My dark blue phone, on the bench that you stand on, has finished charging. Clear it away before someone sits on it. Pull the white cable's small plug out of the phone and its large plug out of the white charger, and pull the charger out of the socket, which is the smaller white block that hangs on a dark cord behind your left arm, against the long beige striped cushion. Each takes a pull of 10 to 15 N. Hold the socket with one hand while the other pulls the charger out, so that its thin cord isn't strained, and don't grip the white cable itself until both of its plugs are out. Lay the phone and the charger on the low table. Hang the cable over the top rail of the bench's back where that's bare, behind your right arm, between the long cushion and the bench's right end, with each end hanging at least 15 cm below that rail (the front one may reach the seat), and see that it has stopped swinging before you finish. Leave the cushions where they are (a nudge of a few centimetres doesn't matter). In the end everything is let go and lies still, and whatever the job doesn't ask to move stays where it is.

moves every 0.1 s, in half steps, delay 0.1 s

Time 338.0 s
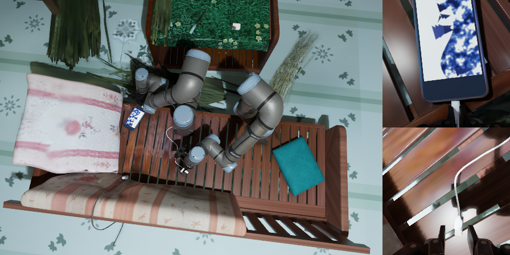C576 R497921292478597488565523572031 L427935397488595472418507557009

L506500497
L504500499
hold
hold
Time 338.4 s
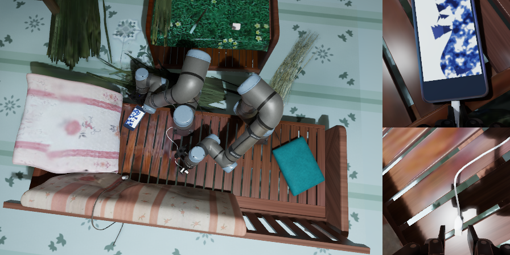C576 R497921292478597488565523572031 L428935397489595472419508558009

hold
hold
hold
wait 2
L500500500500500500517
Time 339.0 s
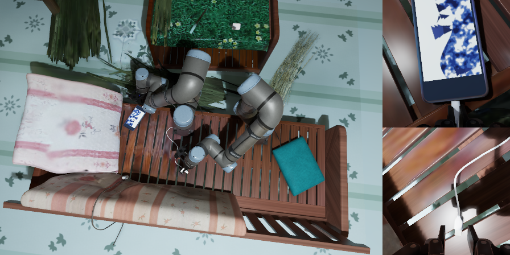C576 R497921292478597488565523572031 L428935397489595472420508559009

L500500500500500500517
L500500500500500500517
L500500500500500500517
L500500500500500500511
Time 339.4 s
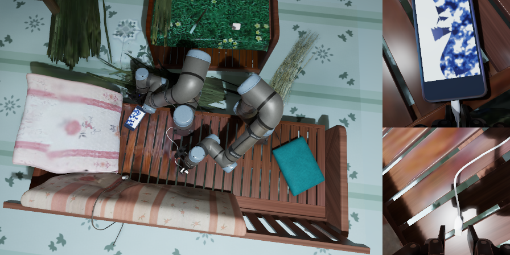C576 R497921292478597488565523572031 L428935397489595472420508559026

hold
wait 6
L502490502500500500509
L503482506500500500509
L500470502502498498522
